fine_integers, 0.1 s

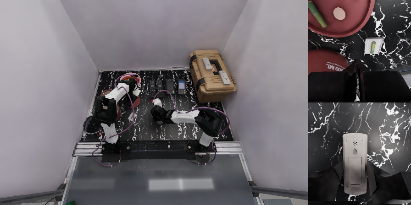R 242 5 24, 60 28 -75, 44 -90 1, 49. L 291 228 71, -4 2 -100, -52 -85 0, 0. Camera -179 32 952, 50 0 -86, -1 -100 0
24244,485,2374,-27294,-6383,-10450,4857,29080,22779,7063,-30176,8467,606,0

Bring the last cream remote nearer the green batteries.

24152,300,1849,-27225,-6345,-10574,7814,29080,22783,7076,-30182,8473,610,0
